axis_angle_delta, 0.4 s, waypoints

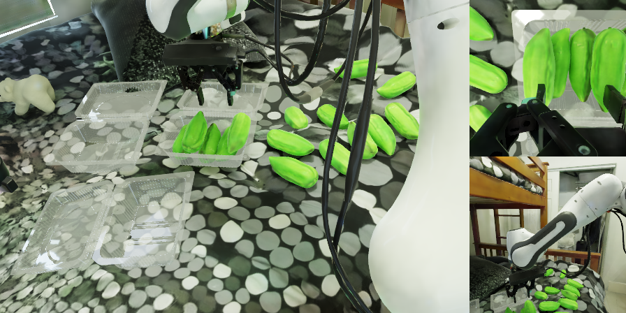R 546 380 154, -3 -3 -100, 6 100 -3, 64. Camera -250 176 724, 72 16 -67, 13 -99 -10

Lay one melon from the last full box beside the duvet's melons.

position: 0.5 -4.1 -4.0; rotation: -0.56 -0.22 -0.80 4.0; gripper: 6.3
